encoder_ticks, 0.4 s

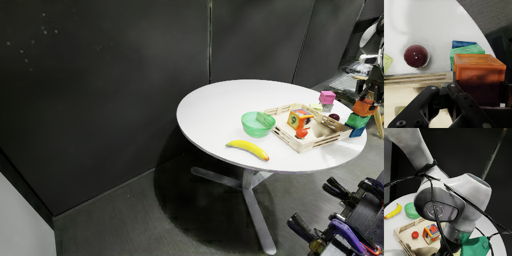R joints -30 25 -24 -117 14 138 -129, 359 -473 150, 0 1 -100, -93 37 1, 48. Camera 198 525 542, 69 -46 -56, -57 -82 -4
1706,2333,1780,720,2202,3619,580,48

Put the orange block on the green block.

1704,2338,1783,713,2207,3633,576,29
